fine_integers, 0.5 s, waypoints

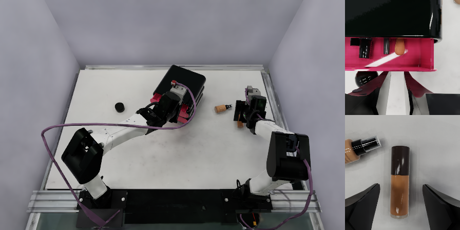R 398 -342 62, 76 -6 -65, -7 -100 1, 60. L 351 1 159, 71 -34 -62, -44 -90 0, 21. Camera -147 7 965, 51 0 -86, 0 -100 0
39780,-34191,6191,28200,-904,13015,6010,35111,62,15914,25967,-6022,12619,2126

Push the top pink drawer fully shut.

39784,-34193,6200,28198,-909,13017,6022,37892,-1448,15895,25727,-6268,12658,2096
